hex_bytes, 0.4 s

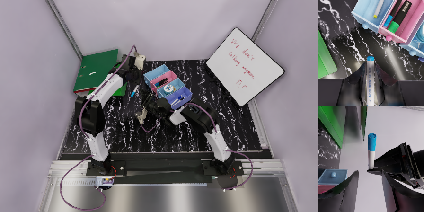R -138 816 585, -84 -1 55, -8 -99 -13, 38. L -150 794 661, 29 72 63, 90 0 -43, 12. Camera 955, -4 85 52, 100 4 0

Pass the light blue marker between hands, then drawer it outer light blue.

7ED8479B97F17FC8148D78037F780080E801801FFF
